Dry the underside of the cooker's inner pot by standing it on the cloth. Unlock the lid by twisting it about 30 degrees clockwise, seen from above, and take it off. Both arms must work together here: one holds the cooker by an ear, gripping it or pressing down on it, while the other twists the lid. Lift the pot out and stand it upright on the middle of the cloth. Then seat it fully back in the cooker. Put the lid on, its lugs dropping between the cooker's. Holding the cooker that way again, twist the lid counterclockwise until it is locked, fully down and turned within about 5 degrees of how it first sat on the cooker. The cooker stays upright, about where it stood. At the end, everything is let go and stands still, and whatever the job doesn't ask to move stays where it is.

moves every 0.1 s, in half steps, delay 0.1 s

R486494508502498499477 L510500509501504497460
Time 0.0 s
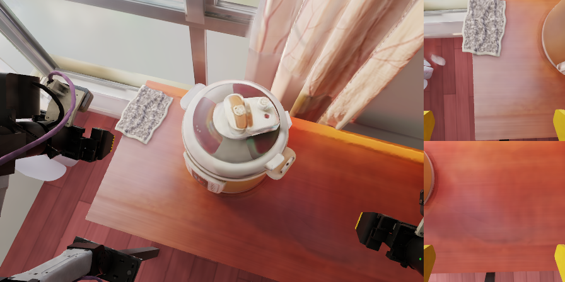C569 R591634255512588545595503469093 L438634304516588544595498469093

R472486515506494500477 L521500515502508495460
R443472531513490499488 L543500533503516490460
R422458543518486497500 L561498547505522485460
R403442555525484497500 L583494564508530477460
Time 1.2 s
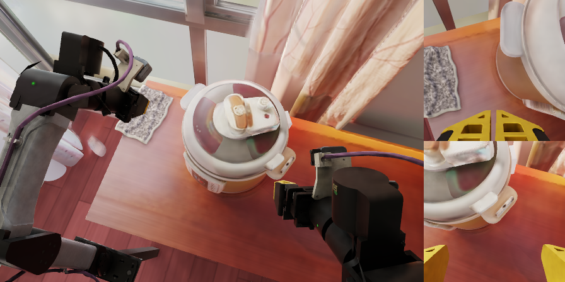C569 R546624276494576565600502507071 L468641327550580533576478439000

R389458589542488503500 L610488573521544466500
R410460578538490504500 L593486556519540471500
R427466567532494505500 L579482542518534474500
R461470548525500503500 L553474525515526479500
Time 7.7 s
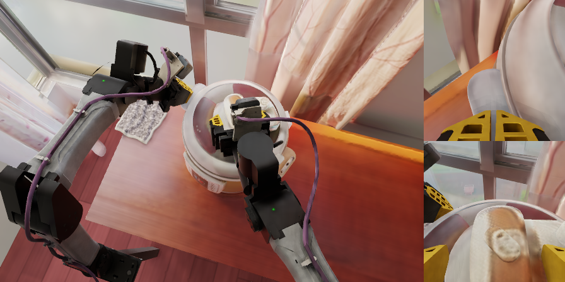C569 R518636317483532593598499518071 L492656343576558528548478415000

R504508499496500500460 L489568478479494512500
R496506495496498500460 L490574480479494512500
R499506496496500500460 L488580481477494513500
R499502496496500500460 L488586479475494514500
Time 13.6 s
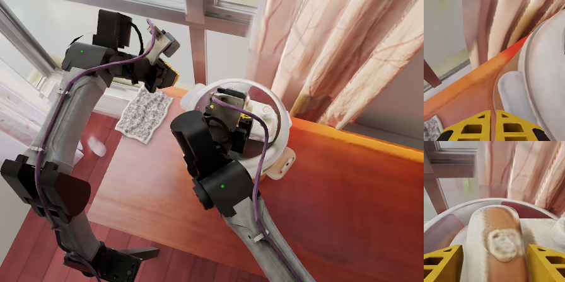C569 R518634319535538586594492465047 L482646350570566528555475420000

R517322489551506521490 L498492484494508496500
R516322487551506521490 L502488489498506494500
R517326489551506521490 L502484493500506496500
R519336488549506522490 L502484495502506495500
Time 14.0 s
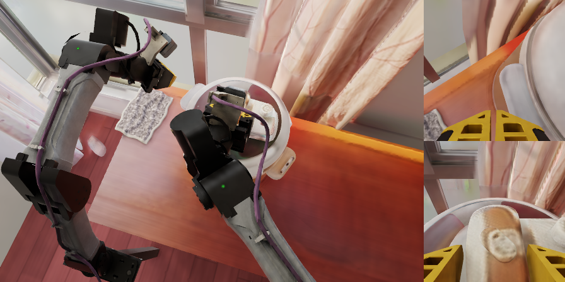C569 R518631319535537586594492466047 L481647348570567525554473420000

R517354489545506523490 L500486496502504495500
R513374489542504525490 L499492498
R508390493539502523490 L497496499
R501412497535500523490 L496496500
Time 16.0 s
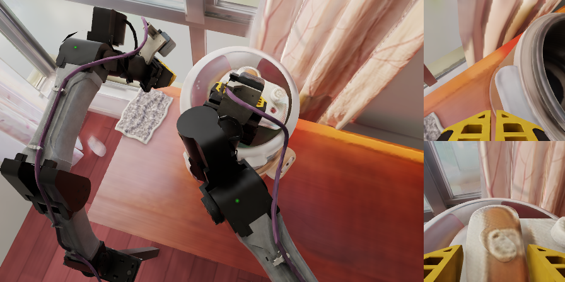C569 R520612318534522591593508463047 L481645348572565524552472419000

R502496499
R504496499
R515496494
R527496487500500500490
R551498476497498499490
R572494465497496499490
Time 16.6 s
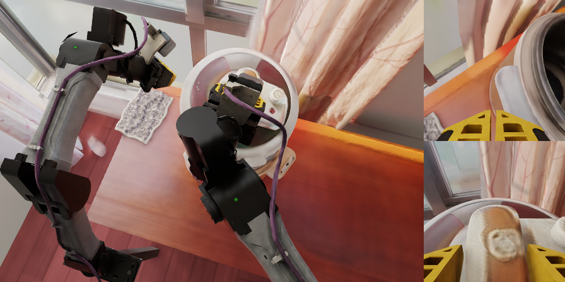C569 R520615319534523591593507464047 L481645348572565524552472419000

R609470449500496500490 L505498496503498501500
R634436435507496502490 L509498495503496503500
R649414425513496501490 L517498489508492505500
R648410423515494501490 L522492485516486507500
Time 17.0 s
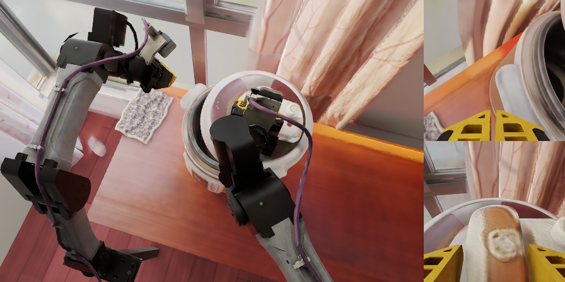C569 R533624315532533589594501465047 L481647348572566523552472420000

R639424427514492499490 L535480480523482508500
R625444434509486496490 L543466483531478507500
R614462440507482495490 L547464488535472508500
R606472446504478494490 L545470493536468510500
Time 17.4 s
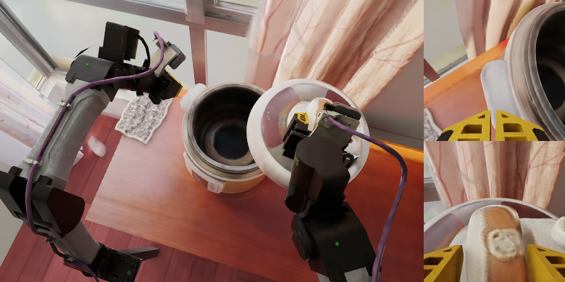C569 R560617304535532588593501462047 L486648342567568530557479421000

R599474446504476494490 L543474496538466509500
R592470445504474494490 L541472501538464509500
R575466449506472493490 L534472504537464507500
R557464454506472493490 L528466506536464505500
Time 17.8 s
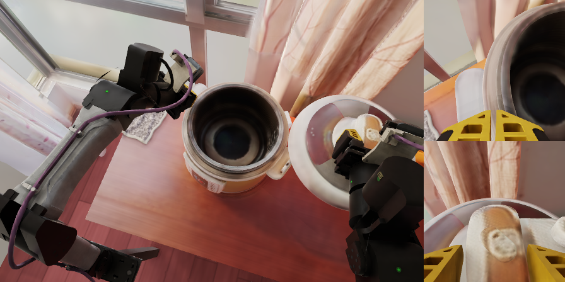C569 R583619296535537586593500462047 L495649336559568544565493424000

R532462466508470493490 L517466511533466502500
R513462473510470494490 L511464511530470499500
R488460485512470493490 L501466514525476497500
R473454491517474493490 L495468515519480495500
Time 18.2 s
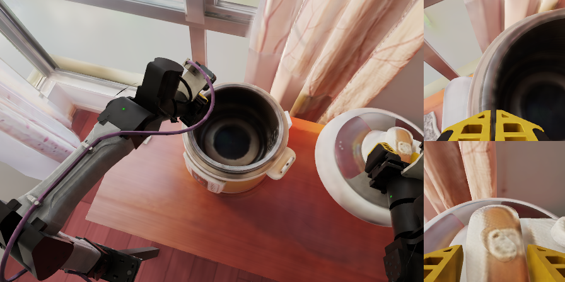C569 R595621290534541585593498464047 L500649335551566555571503430000

R466450494517476493490 L495468515515484494500
R467450493519478495490 L495468510513488495500
R472450494519482493490 L499470509512490493500
R476448492519484493490 L500470506512492493500
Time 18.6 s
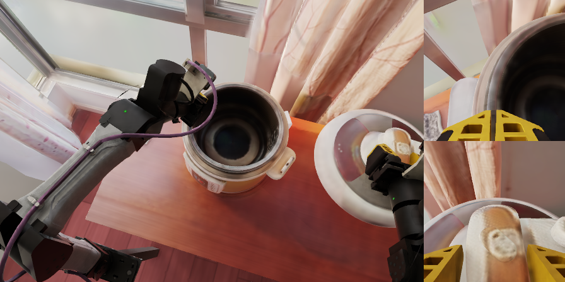C569 R594621290530541586595498468047 L499648336548565559574505433000

R481450495519486493490 L502472506510494494500
R487458499516490496490 L501480504509496496500
R493472505512494498490 L501492504
R502484510509498496490
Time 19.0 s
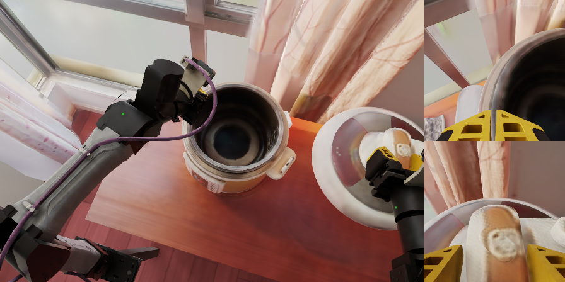C569 R591616288525537590596498474047 L499644337548560563576507436000

R505486513507500497490 L500506500
R507488512507502497490 L499504498
R507486512507502497490 L499504498
R507486512507502497490 L501504497
R507486512507502497490
R507484512507502497490
R507484512507502497490
R507484512507502497490 L502508499498500501534
R506484510508500499490 L503514501498500501534
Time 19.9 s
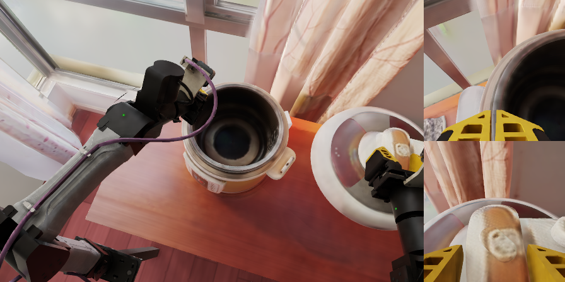C569 R590616288524537590597498475047 L499645337548560564577507436006

R504484511508500499490 L504520500498500501522
R504482509510500498490 L505524502
R504480509509500496490 L506534504
R503478507509500496490 L507542506
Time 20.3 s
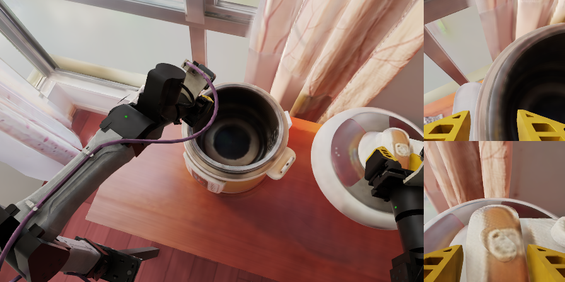C569 R591617289524538589597498475047 L499648336548561563576507436033

R503478507509500496490 L507540506
R503478507510500498490 L505530509
R501476508512500498490 L506514510
R503476507511500496490 L506506510
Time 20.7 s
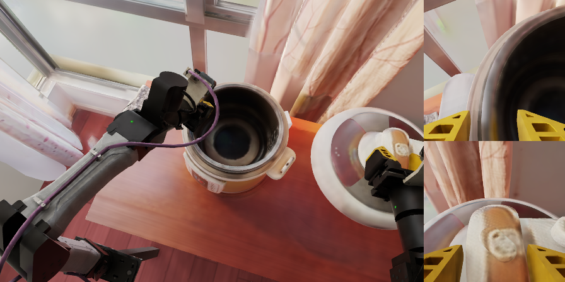C569 R591617289524538589597498475047 L500654336548562563576507435033

R503476507511500496490 L504504509
R503476507511500496490 L503506507
R503476507512500498490 L502508506
R503476507511500496490 L502510506
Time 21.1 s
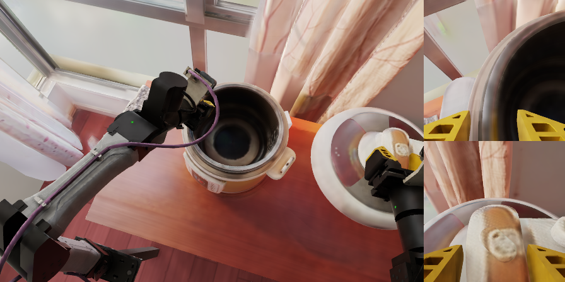C569 R591617289524538589597498475047 L500653336548560564576507436033

R503476507511500496490 L501510504
R503476507511500496490 L501510504
R503476507511500496490 L501512502
R503476507511500496490 L501512502
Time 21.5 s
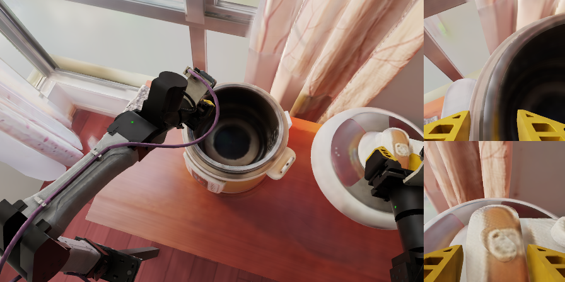C569 R591617289524538589597498475047 L500653337548560564577507436033

R503476507511500496490 L501512502
R503476507511500496490 L501512502
R503476507511500496490 L501510502
R503476507511500496490 L500504500
R503476507511500496490
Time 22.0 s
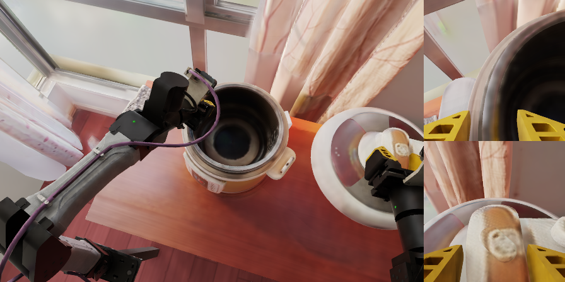C569 R591617289524538589597498475047 L500654337548561564577507436033

R503476507511500496490
R503476507511500496490
R503476507512500498490 L501500504500500500466
R501476508512500498490 L502498506500500500466
R503476507511500496490 L502500506500502500485
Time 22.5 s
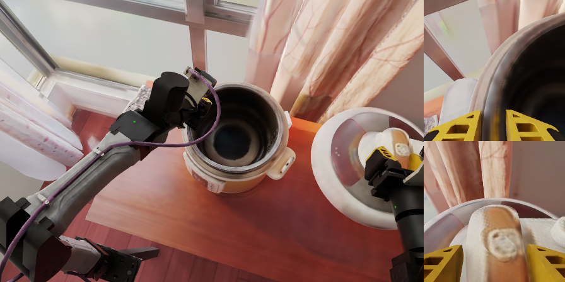C569 R591617289524538589597498475047 L500654337547560565578506437015

R501476508511500496490 L501504502499504503485
R501476508511500496490 L501504502499504503485
R501476508512500498490 L503504501
R501474508512500498490 L503504501
R501474508512500498490 L503504501
R501472508512500498490 L501504502
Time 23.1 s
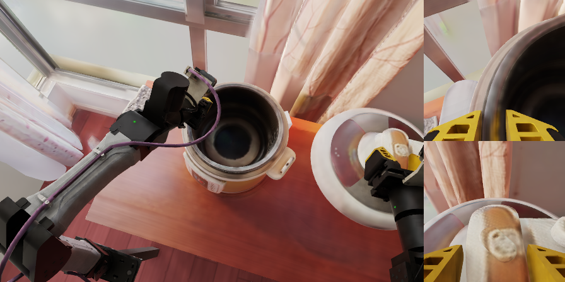C569 R591618289524538589597498474047 L501654338547559565578506438015

R501472508512500498490 L501504502
R501472508512500498490 L505492502499504498490
R501472508511500496490 L508480503500504494490
R501472508511500496490 L514456503499506487490
R501472508511500496490 L519432505501506480490
R501472508511500496490 L517396506498506477490
R501472508511500496490 L513360506499506475490
R503472507511500496490 L510328505501506474490
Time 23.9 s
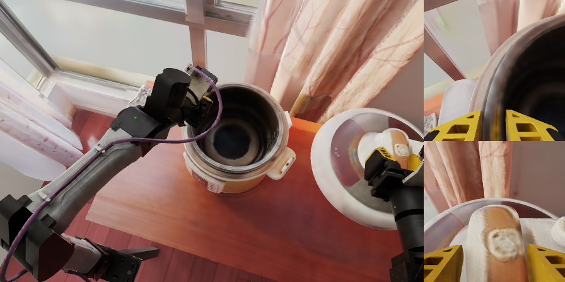C569 R591618289524538589597498474047 L501652338547563562578504437014

R503472507511500496490 L505310502506504476490
R503472507511500496490 L499320498507500478490
R503472507511500496490 L496340495507498480490
R503472507512500498490 L489372489508490482490
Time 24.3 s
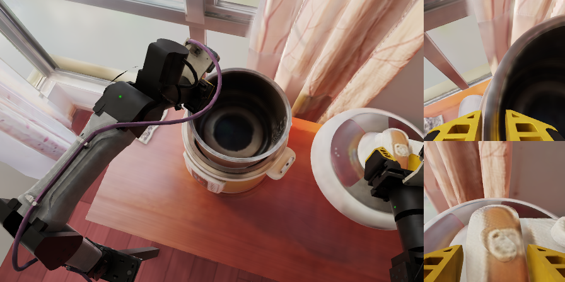C569 R591618289524538589597498474047 L502634338549564560577502436014

R503472507512500498490 L483394483506482483490
R503472507511500496490 L475406473505474485490
R501474508511500496490 L471402469508470486490
R503474507511500496490 L478394466511472485490
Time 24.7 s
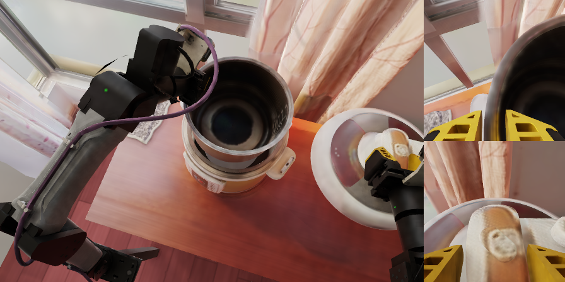C569 R591618289524538589597498474047 L499626337543565563582503442014

R503474507511500496490 L481392469512474482490
R503474507511500496490 L483402479514480480490
R503474507511500496490 L486416486514486480490
R503474507512500498490 L489430494512492480490
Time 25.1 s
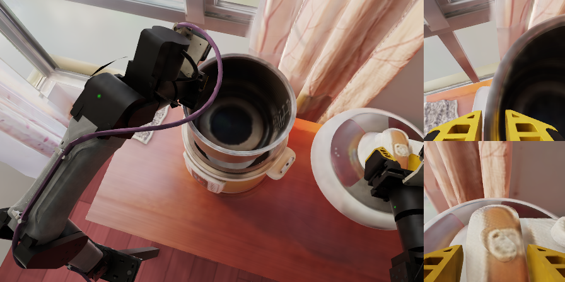C569 R591618289524538589597498474047 L497621333535565567587504450014

R503474507512500498490 L493430492512494480490
R503474507511500496490 L497428493513496478490
R501474508511500496490 L500426494515496477490
R503474507511500496490 L500428496515498479490
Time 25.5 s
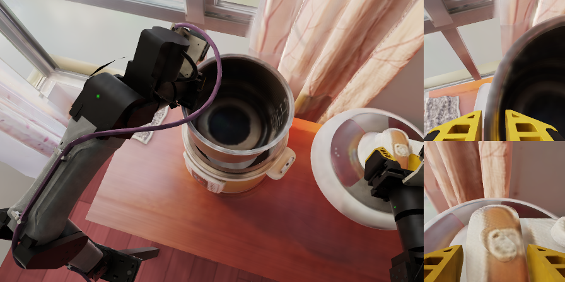C569 R591618289524538589597498474047 L496621333534566568588504453014

R503474507511500496490 L500436496514500482490
R503474507511500496490 L499446496512500487490
R503474507511500496490 L500456496511502489490
R503474507512500498490 L500468496508502493490
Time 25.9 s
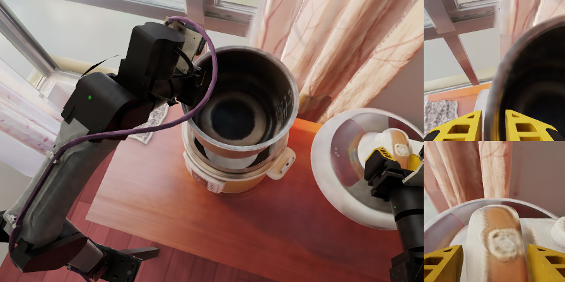C569 R591618289524538589597498474047 L496616333536561570589501454014

R503474507512500498490 L501484497504502494490
R501474508512500498490 L504496500
R501474508511500496490 L507506502
R503474507511500496490 L507510502
